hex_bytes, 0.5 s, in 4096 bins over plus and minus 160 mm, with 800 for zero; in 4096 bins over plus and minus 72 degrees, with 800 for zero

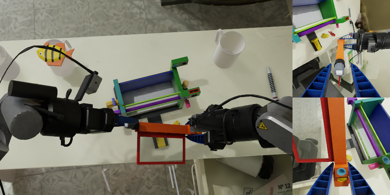R 128 1010 195, -64 76 6, 2 -6 100, 31. L -45 886 188, 81 58 5, 58 -81 -6, 43. Camera 1125, 0 96 28, 100 0 0

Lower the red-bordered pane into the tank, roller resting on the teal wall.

86B80180E7B18117A6E348088216D083F7A284691D
